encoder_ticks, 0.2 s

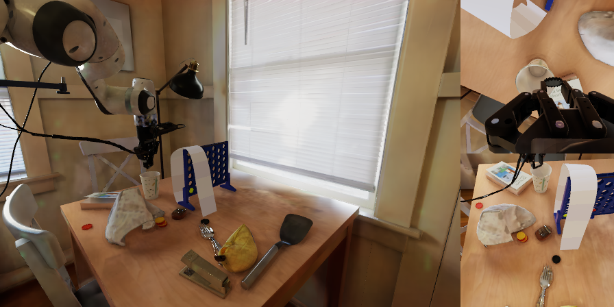R joints 7 39 32 -90 -20 128 -72, 592 400 172, 2 10 -99, -90 -43 -7, 30. Camera 174 -503 434, 70 68 -23, 70 -71 0
2126,2489,2413,1020,1821,3501,1234,30

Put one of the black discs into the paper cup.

2188,2575,2389,1160,1789,3414,1232,0
